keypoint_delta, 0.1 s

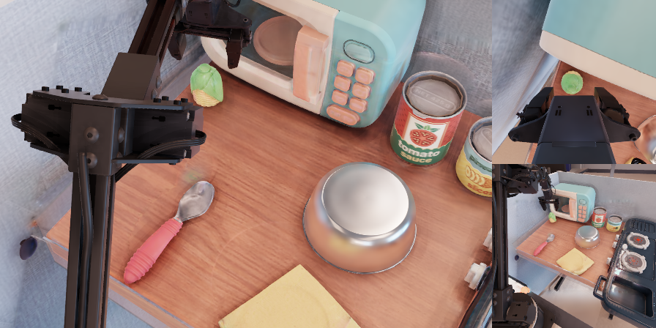R -43 531 541, 3 99 12, 98 0 -22, 55. Camera 613, 0 81 59, 100 0 0

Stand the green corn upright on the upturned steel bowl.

R498508500496500499505499497
